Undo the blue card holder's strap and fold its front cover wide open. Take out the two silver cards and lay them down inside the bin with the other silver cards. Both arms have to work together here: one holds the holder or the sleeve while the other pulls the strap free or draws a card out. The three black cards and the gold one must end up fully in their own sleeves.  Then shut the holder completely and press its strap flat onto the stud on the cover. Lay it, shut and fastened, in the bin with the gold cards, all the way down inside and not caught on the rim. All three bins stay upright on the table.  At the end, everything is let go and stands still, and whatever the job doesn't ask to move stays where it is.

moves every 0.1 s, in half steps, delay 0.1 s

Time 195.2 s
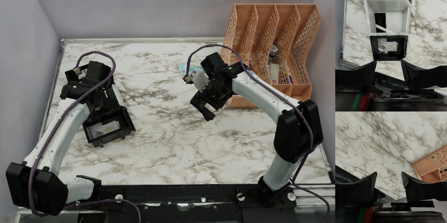C561 R542711370478596518559499580080 L441695358479588543591501542079

done
